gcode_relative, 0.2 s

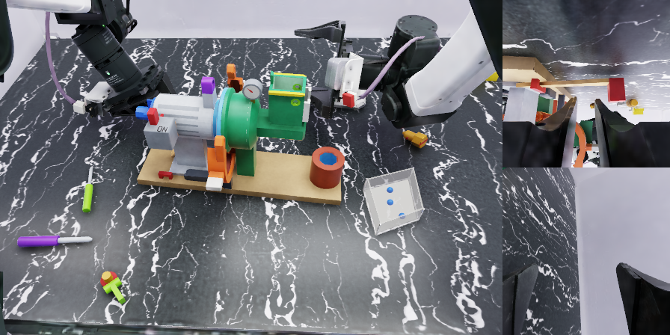R 494 -49 106, 14 99 1, 34 -6 94, 90. L 416 173 39, -10 -44 -89, 99 -10 -6, 21. Camera -104 -8 483, 67 5 -74, 6 -100 -2

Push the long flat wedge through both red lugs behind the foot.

T1 G91 G1 X0.0 Y0.0 Z0.0 A0.0 B0.0 C0.0 S90.5
T2 G91 G1 X0.2 Y-0.4 Z0.0 A0.0 B0.1 C0.2 S20.1
